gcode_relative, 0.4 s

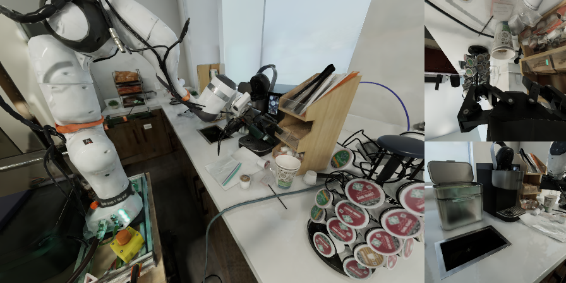R 617 -221 213, 34 -79 -51, 91 40 -1, 88. Camera 203 -554 488, 34 80 -49, 90 -43 -8

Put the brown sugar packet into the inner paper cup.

M2
